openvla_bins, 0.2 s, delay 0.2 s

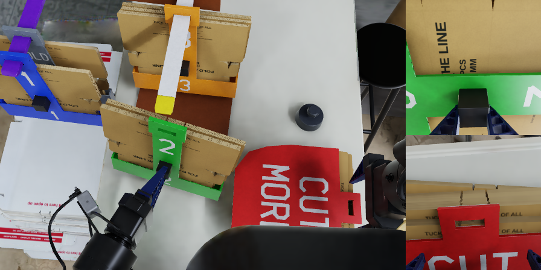R 294 137 779, -9 35 93, -12 93 -35, 95. L -77 73 775, 42 -78 46, 8 -47 -88, 26. Camera 891, 0 -36 -93

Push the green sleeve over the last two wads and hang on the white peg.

128 128 128 128 128 128 234 129 124 130 134 130 121 21
